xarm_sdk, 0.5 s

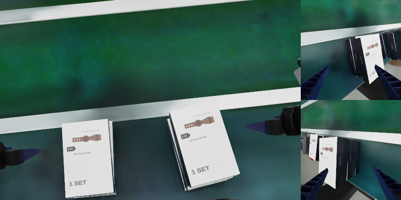R 313 -250 196, 26 61 -75, 20 -79 -58, 103. L 318 284 149, 27 -61 -75, -20 -80 57, 103. Camera 139 16 1079, 27 -3 -96, -11 -99 0
right.set_servo_cartesian([312.9, -250.4, 195.9, -142.5, -19.1, 0.1])
right.set_gripper_position(850)
left.set_servo_cartesian([317.7, 284.4, 148.5, 142.7, -19.5, 0.1])
left.set_gripper_position(850)

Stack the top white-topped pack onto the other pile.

right.set_servo_cartesian([309.9, -248.4, 196.0, -141.9, -17.4, -0.5])
left.set_servo_cartesian([314.1, 283.0, 147.6, 142.1, -17.9, 0.3])
